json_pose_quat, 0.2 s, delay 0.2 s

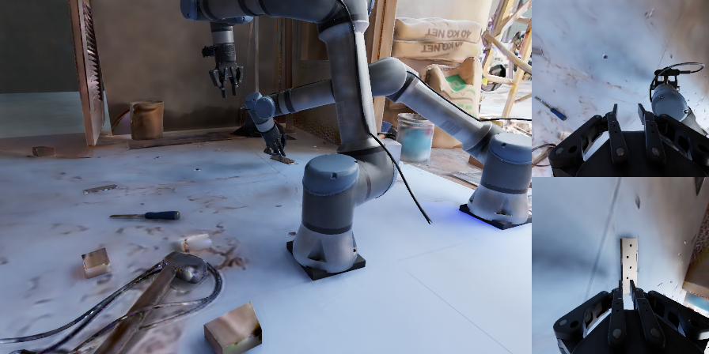R 709 97 38, 19 -50 -85, 29 -80 53, 16. L 629 351 327, 3 -9 -99, 34 -93 10, 42. Camera -551 666 447, 87 -34 -35, -36 -93 0
{"right": {"position": [0.709, 0.097, 0.038], "rotation": [0.273, 0.946, 0.167, 0.050], "gripper": 0.016}, "left": {"position": [0.629, 0.351, 0.327], "rotation": [0.050, 0.983, 0.176, 0.008], "gripper": 0.042}}

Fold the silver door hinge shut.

{"right": {"position": [0.696, 0.095, 0.100], "rotation": [0.197, 0.965, 0.171, 0.034]}}
